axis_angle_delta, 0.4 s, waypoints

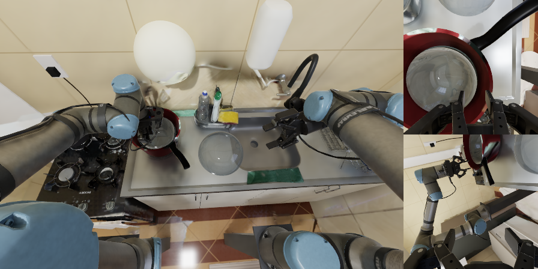R 325 -236 399, -20 91 -35, -24 -39 -89, 88. L 465 206 203, -4 -1 -100, -100 6 3, 42. Camera 76 1 852, 52 -5 -85, -6 -100 3

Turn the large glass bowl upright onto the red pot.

left position: -0.3 1.3 0.3; rotation: -0.56 0.78 0.28 1.5; gripper: 5.0
